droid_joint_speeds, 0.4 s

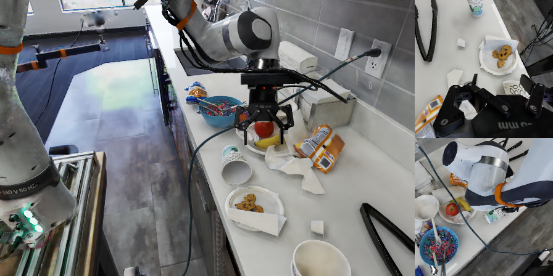R joints 19 27 -8 -110 -30 119 -41, 561 1 139, -13 -54 -83, -95 31 -5, 89. Camera 299 -532 564, 17 81 -56, 97 -23 -3

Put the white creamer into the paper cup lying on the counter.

[-0.36, -0.04, -0.02, 0.02, 0.32, 0.26, -0.39, 0.00]
